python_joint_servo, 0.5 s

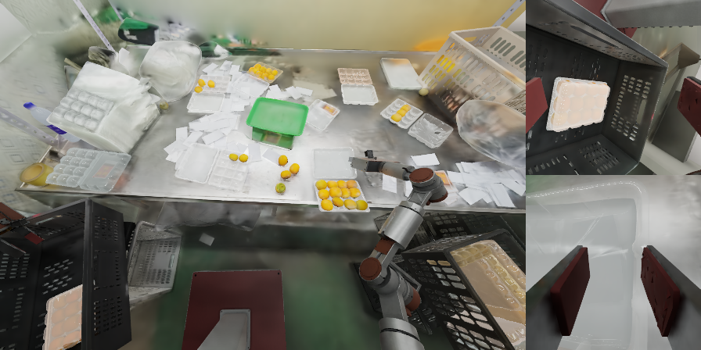R joints 149 -68 -56 -45 17 78 -39, 757 -618 79, 67 18 -72, 5 -98 -20, 33. L joints -138 -45 114 -65 -90 134 27, 398 591 167, -52 -50 -70, -51 -48 72, 84. Camera 333 -175 764, 46 -1 -89, -2 -100 0
right.servo_j([2.597, -1.192, -0.976, -0.789, 0.290, 1.361, -0.676])
right.gripper.move(0.033)
left.servo_j([-2.414, -0.794, 1.984, -1.140, -1.576, 2.334, 0.467])
left.gripper.move(0.084)

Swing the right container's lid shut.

right.servo_j([2.473, -1.258, -0.788, -0.847, 0.386, 1.177, -0.761])
right.gripper.move(0.032)
